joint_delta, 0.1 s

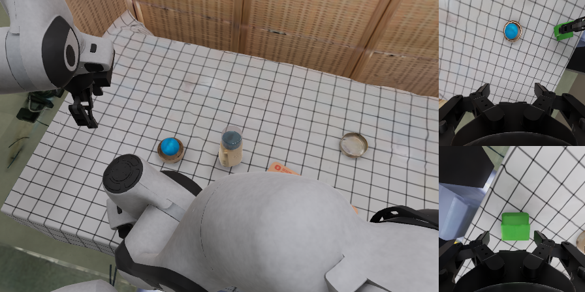R joints 40 22 20 -130 -22 146 -93, 270 195 54, 5 -8 -100, 83 56 -1, 85. L joints 39 -8 -17 -139 -3 129 49, 430 418 221, -2 -2 -100, -94 -35 3, 85. Camera 111 17 860, 44 14 -89, 30 -95 0

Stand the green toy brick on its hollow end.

R514551481520471527524499
